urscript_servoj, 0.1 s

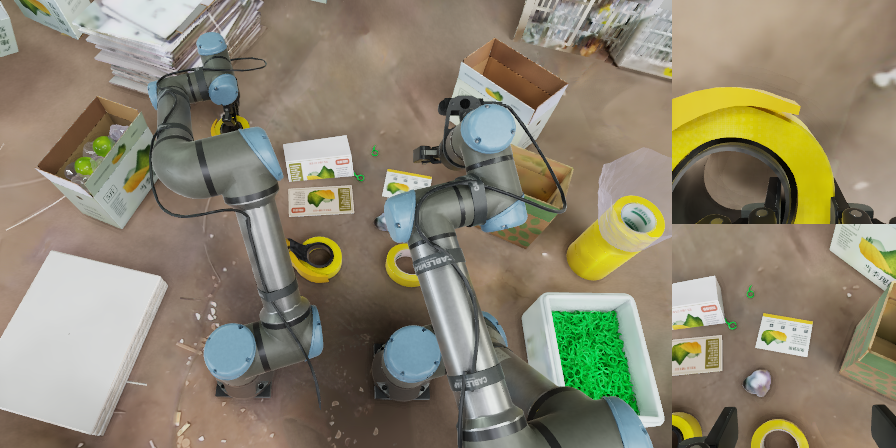R joints -74 -55 -112 -79 83 14, 371 -266 421, 46 -1 -89, 0 -100 1, 87. L joints -72 -134 -67 -71 89 -69, 761 301 76, -1 0 -100, 100 -5 -1, 29. Camera -231 -43 1269, 46 1 -89, 1 -100 -1
servoj([-1.2887, -0.9549, -1.9533, -1.3712, 1.4571, 0.2489]) # right
rq_move(2) # right
servoj([-1.2629, -2.3407, -1.1710, -1.2324, 1.5525, -1.2079]) # left
rq_move(170) # left

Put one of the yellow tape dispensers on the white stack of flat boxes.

rq_move(0) # right
servoj([-1.2629, -2.3346, -1.1689, -1.2380, 1.5525, -1.2079]) # left
rq_move(254) # left
